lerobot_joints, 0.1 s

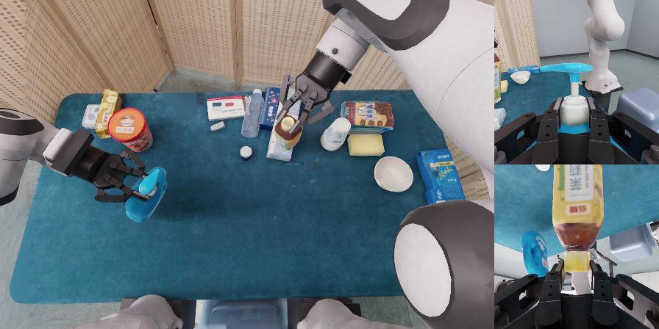R joints 3 13 -2 -102 32 78 -11, 465 -103 316, -55 50 -67, -63 -78 -7, 28. L joints 12 2 16 -139 -42 73 108, 309 214 276, -34 -91 -23, -94 34 1, 28. Camera 147 -11 849, 37 0 -93, 2 -100 1
{"right_j1.pos": 2.5, "right_j2.pos": 13.5, "right_j3.pos": -1.8, "right_j4.pos": -102.5, "right_j5.pos": 31.7, "right_j6.pos": 78.4, "right_j7.pos": -11.2, "right_grip.pos": 33, "left_j1.pos": 12.5, "left_j2.pos": 1.8, "left_j3.pos": 16.2, "left_j4.pos": -138.5, "left_j5.pos": -42.3, "left_j6.pos": 72.8, "left_j7.pos": 108.4, "left_grip.pos": 33}

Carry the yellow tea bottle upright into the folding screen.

{"right_j1.pos": 2.7, "right_j2.pos": 9.2, "right_j3.pos": -1.1, "right_j4.pos": -110.1, "right_j5.pos": 37.7, "right_j6.pos": 79.1, "right_j7.pos": -7.9, "right_grip.pos": 1, "left_j1.pos": 15.7, "left_j2.pos": 12.3, "left_j3.pos": 17.8, "left_j4.pos": -129.1, "left_j5.pos": -38.1, "left_j6.pos": 61.1, "left_j7.pos": 113.7, "left_grip.pos": 0}
